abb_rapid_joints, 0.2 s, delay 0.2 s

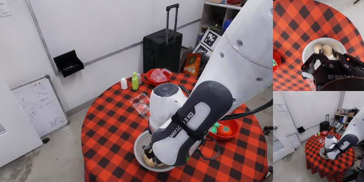R joints 28 43 -9 -121 19 163 30, 527 168 78, 0 0 -100, 43 90 1, 44. Camera 288 468 721, 60 -50 -63, -67 -74 -4
MoveAbsJ [28.5,42.7,-8.9,-120.7,18.7,162.5,29.7], vmax, fine, tool0;
g_MoveTo 43.8;

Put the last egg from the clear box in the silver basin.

MoveAbsJ [28.5,42.7,-8.9,-120.7,18.3,162.5,29.8], vmax, fine, tool0;
g_MoveTo 55.9;
